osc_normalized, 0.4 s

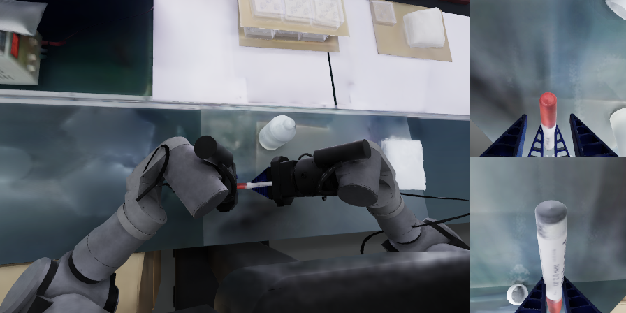R 200 -1 65, 0 43 -91, -100 0 0, 16. L 200 57 78, 0 -43 -90, 100 1 -1, 41. Camera 154 202 705, 19 -23 -96, -5 -97 22

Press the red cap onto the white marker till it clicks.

[0.002, -0.158, -0.170, -0.018, -0.003, -0.010, 1.00, 0.161, 0.257, -0.005, -0.048, 0.015, -0.404, 0.01]
